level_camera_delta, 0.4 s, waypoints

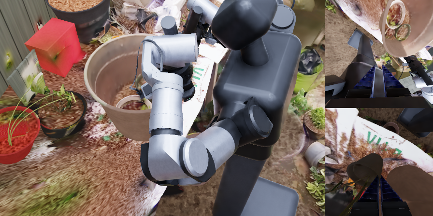R 81 1092 1081, -15 98 15, 13 17 -98, 7. L 62 851 700, 13 94 31, -37 -25 90, 23. Camera 1269, 0 80 60, 100 1 0

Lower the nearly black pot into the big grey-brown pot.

R494350518502499502493 L500500500500500500499
